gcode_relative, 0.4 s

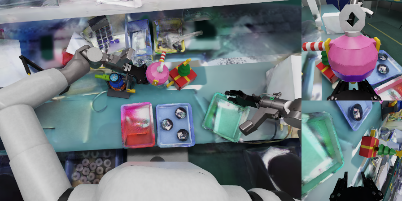R 358 -329 130, 45 53 -72, 45 56 70, 35. L 425 17 177, -24 -90 -36, -97 26 0, 20. Camera 138 3 855, 27 4 -96, 1 -100 -4

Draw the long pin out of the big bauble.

T1 G91 G1 X53.2 Y84.0 Z31.5 A9.7 B-6.4 C0.1 S35.8
T2 G91 G1 X0.0 Y0.0 Z0.0 A0.0 B0.0 C0.0 S0.0
